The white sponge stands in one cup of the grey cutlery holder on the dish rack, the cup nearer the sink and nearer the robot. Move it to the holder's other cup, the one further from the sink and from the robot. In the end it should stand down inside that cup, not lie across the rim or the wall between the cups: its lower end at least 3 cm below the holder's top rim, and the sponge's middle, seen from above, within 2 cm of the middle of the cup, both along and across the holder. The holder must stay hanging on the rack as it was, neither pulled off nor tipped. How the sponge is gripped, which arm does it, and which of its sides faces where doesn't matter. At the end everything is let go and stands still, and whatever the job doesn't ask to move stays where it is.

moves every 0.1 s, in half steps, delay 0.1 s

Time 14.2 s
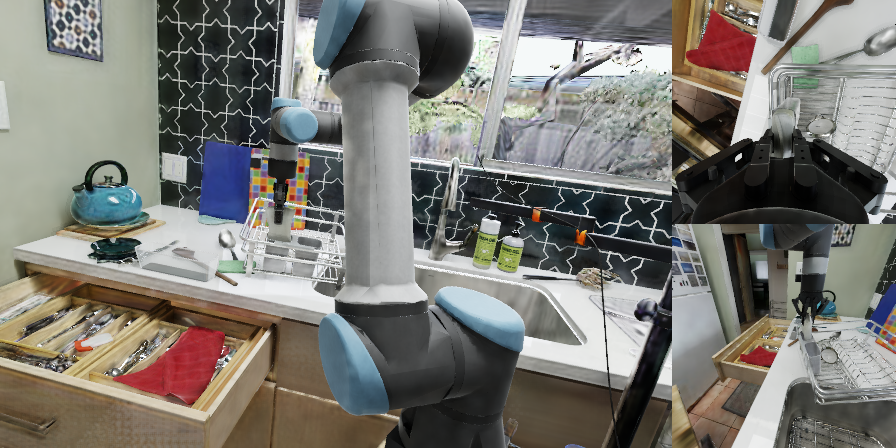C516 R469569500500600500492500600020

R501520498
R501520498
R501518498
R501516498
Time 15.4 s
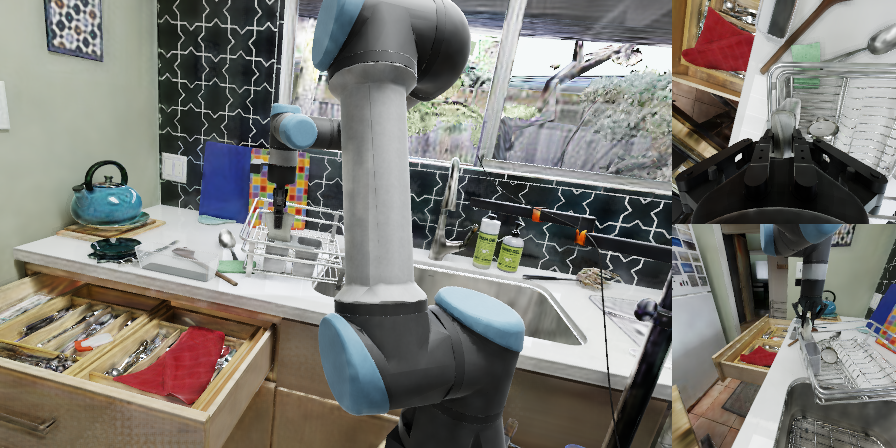C516 R469572500500600500492500600020

R501516498
R501516498
R501514498
R501512498
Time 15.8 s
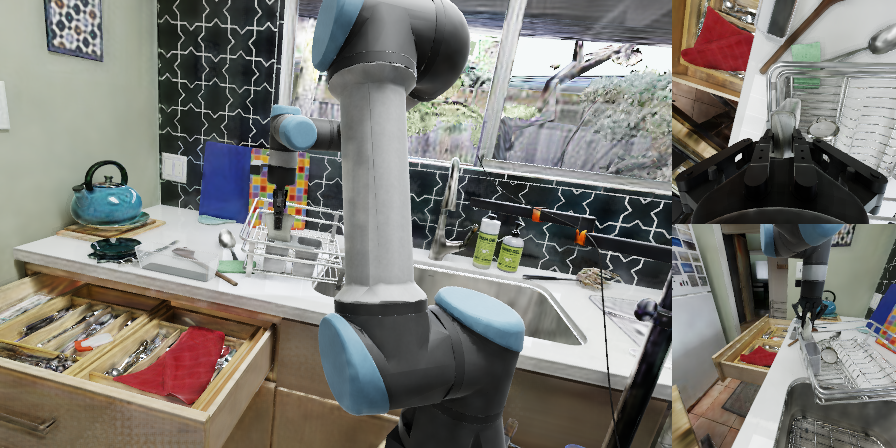C516 R469573500500600500492500600020

R501512498
R501510498
R501510498
R501508498
R501506498
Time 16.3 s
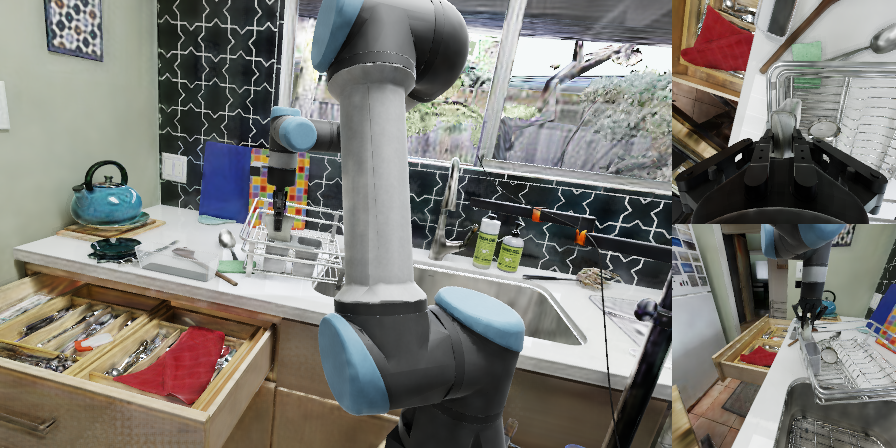C516 R469574500500600500492500600020

hold
hold
hold
R500500500500500500531
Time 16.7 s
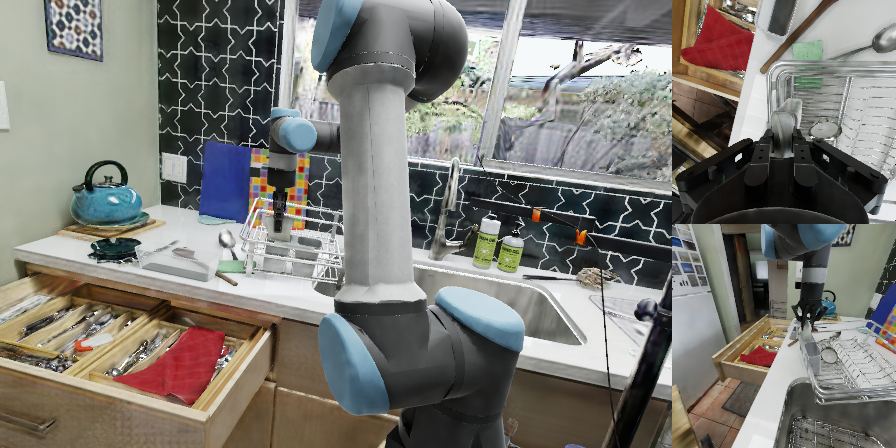C516 R469574500500600500492500600019

R500500500500500500531
R500500500500500500531
R500500500500500500522
R500500500500500500509
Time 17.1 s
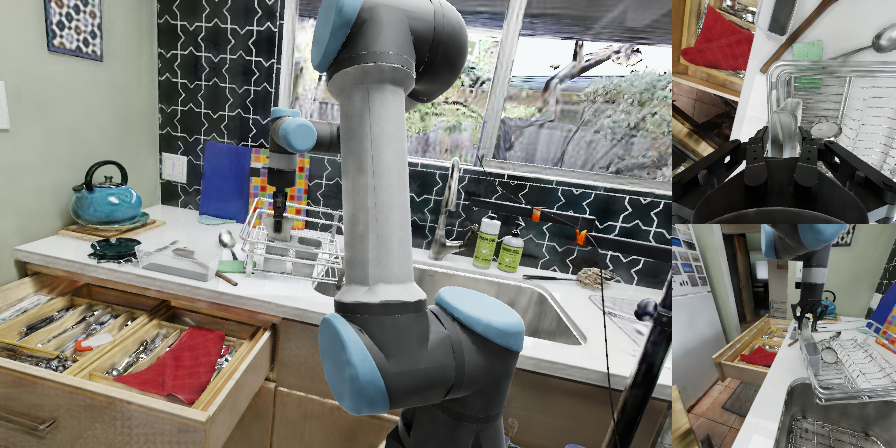C516 R469574500500600500492500600050

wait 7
R500488500
R500476500
R500464500
R499464502
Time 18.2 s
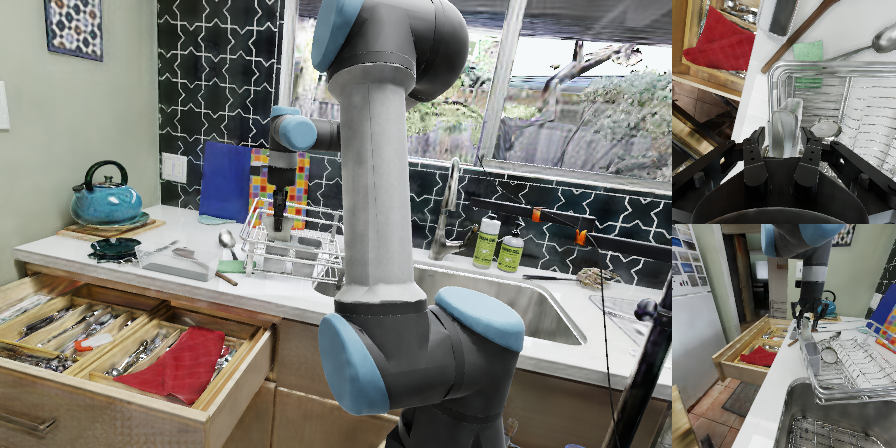C516 R469572499500600499492501600050

R499462502
R499460504
R499454502
R499454504
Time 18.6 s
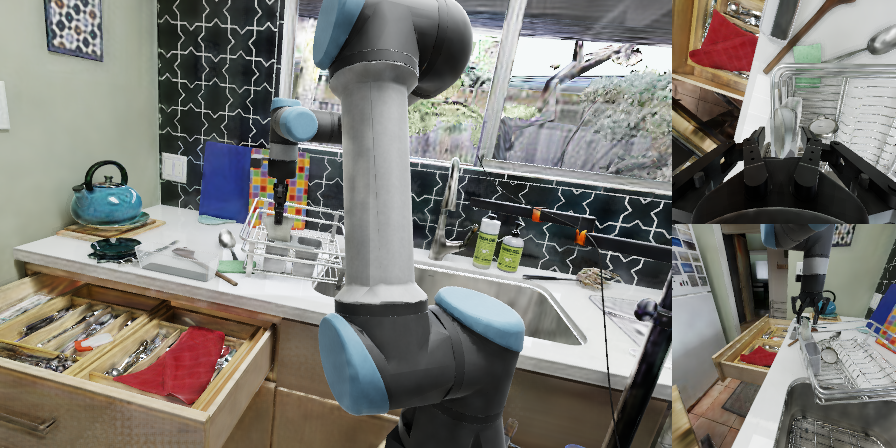C516 R469567499501600499492501600050

R499454502
R499454504
R499462502
R499462504
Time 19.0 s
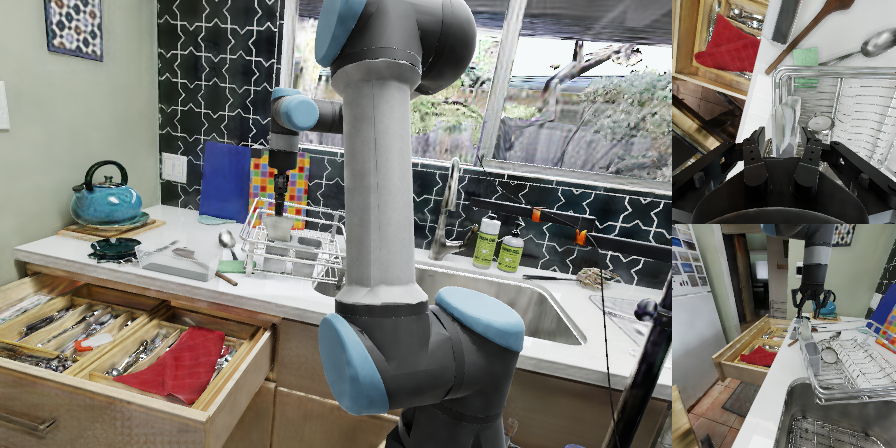C516 R469561499501600499492501600050

R499460502
R499454504
R499454502
R499454502
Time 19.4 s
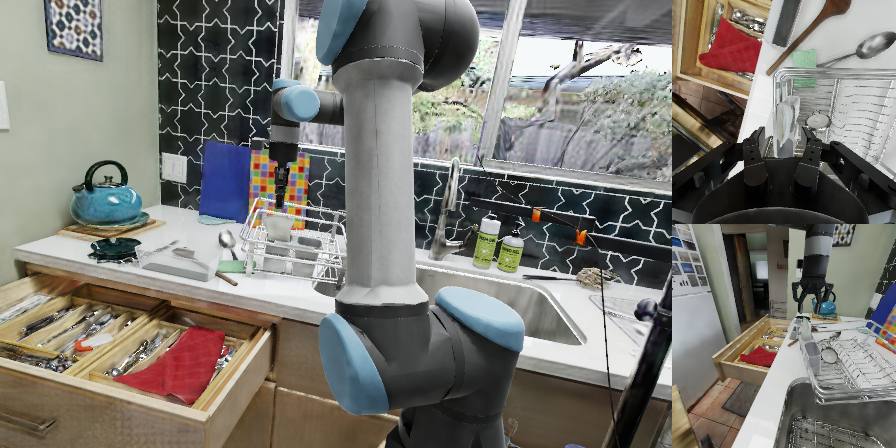C516 R469556500501600499492501600050

R499464502
R499476502
R499486502
R499488502
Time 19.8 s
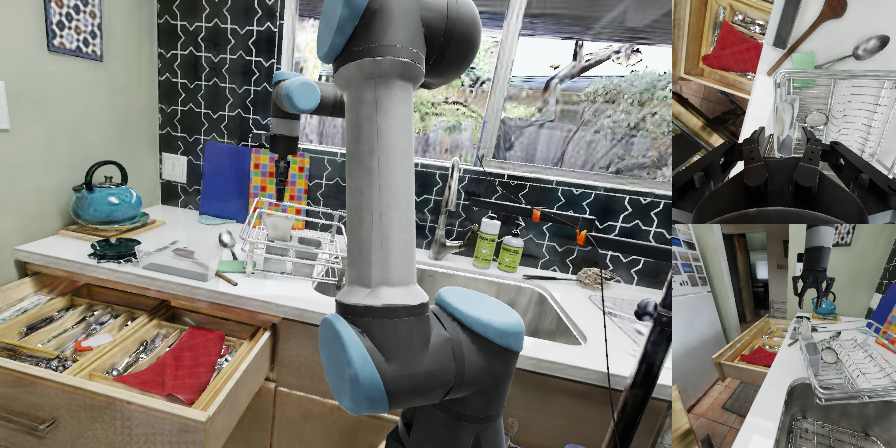C516 R469553500500600499492501600050

R499488502
R499492502
R500496500
hold
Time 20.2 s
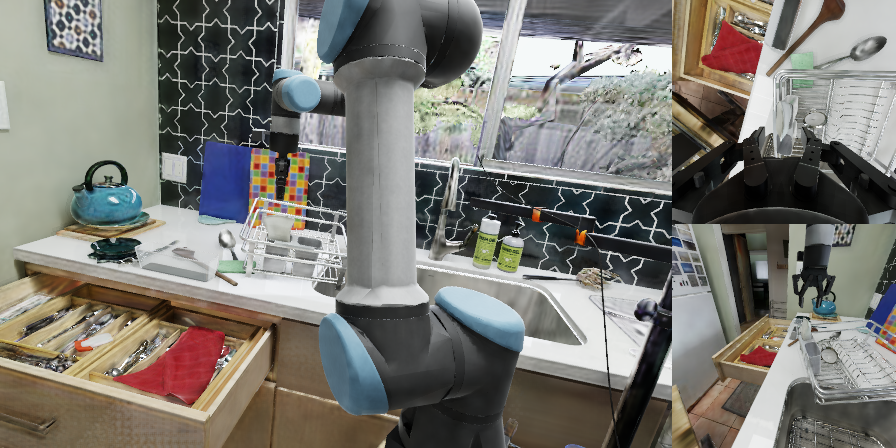C516 R469552500500600499492501600050

hold
hold
hold
hold
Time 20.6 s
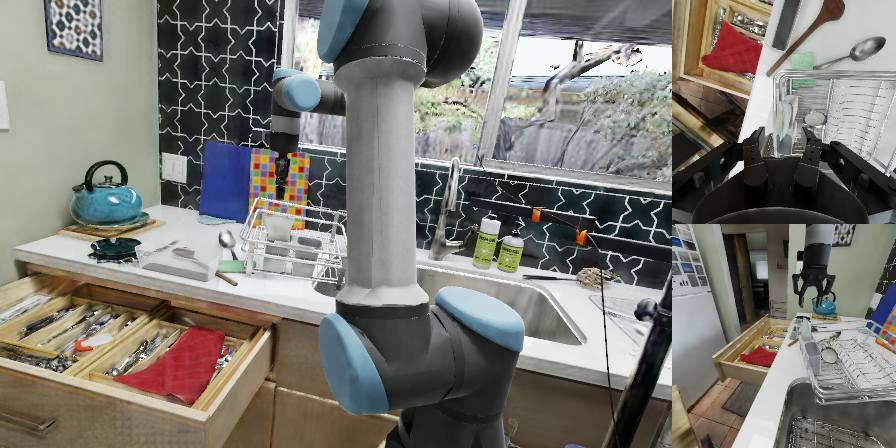C516 R469552500500600500492500600050

hold
hold
hold
hold
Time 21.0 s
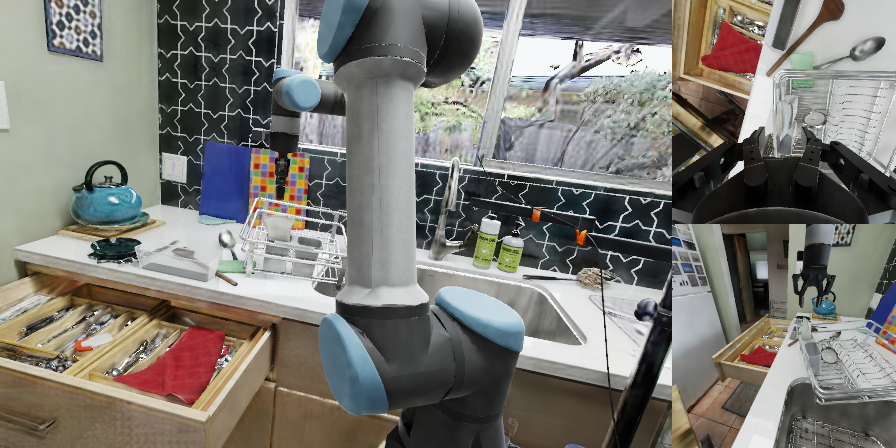C516 R469552500500600500492500600050

hold
hold
hold
hold
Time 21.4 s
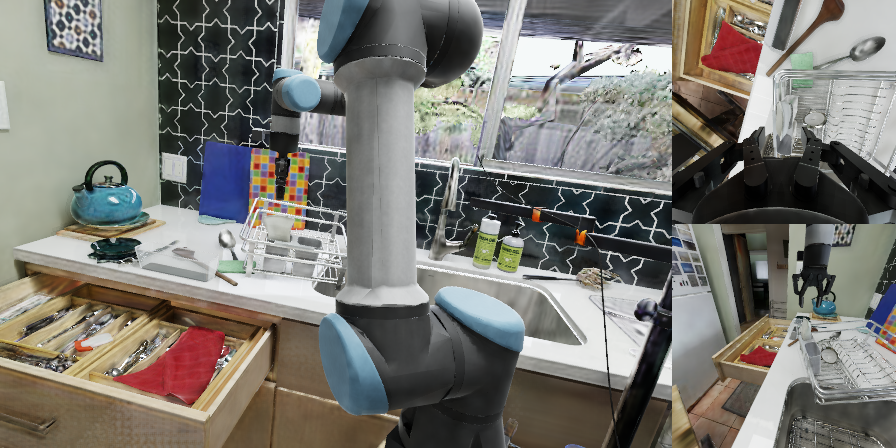C516 R469552500500600500492500600050

done
